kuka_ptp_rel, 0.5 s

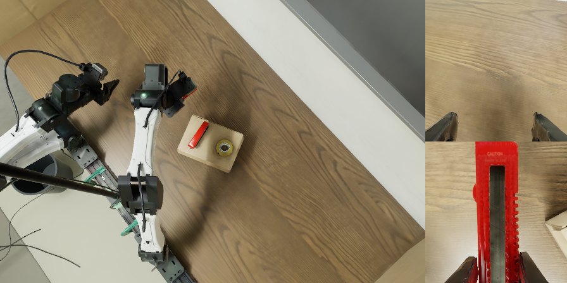R joints 49 124 118 -61 15 48, 375 97 177, 43 10 -90, -3 -99 -12, 25. L joints 5 27 23 -24 -5 -3, 246 293 193, 86 18 -47, 21 -98 0, 44. Camera 215 -277 1225, 15 17 -97, 77 -64 0

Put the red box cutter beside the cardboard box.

R: PTP_REL {A1 0.33, A2 5.46, A3 -2.72, A4 3.60, A5 -0.72, A6 -1.11}
R: GRIP(19.5)
